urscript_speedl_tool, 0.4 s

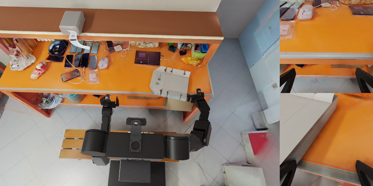R 472 1246 637, -16 50 85, 98 0 18, 98. L -239 1183 568, 2 39 92, 100 -1 -2, 99. Camera 1266, 0 89 46, 100 0 0

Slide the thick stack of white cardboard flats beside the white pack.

speedl(in_tool([0.062, 0.072, 0.092, -0.09, 0.02, 0.08]), a=5) # right
rq_move(2) # right
speedl(in_tool([0.000, 0.000, 0.000, 0.00, 0.00, 0.00]), a=5) # left
rq_move(3) # left
